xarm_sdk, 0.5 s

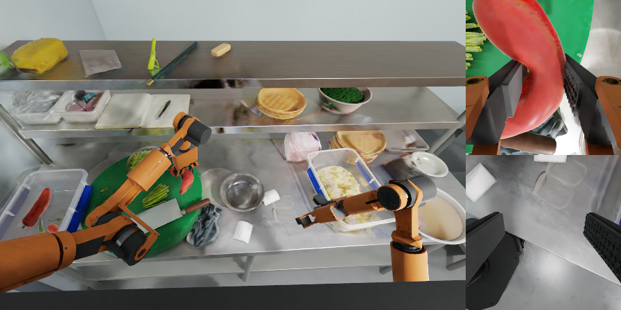R 387 -269 178, 34 18 -92, 46 -89 0, 72. L 594 154 130, 15 10 -98, 60 -80 1, 31. Base. Camera 58 1 853, 66 -4 -75, -3 -100 2
right.set_servo_cartesian([387.1, -268.7, 178.4, -179.9, -22.5, 27.5])
right.set_gripper_position(846)
left.set_servo_cartesian([594.0, 154.3, 129.7, 179.3, -10.1, 36.9])
left.set_gripper_position(367)
base.move(0.0, 0.0, 0.0)

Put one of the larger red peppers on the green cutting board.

right.set_servo_cartesian([387.2, -268.7, 178.4, -180.0, -22.5, 27.5])
left.set_servo_cartesian([593.0, 144.2, 84.1, 179.4, -9.7, 35.7])
left.set_gripper_position(301)
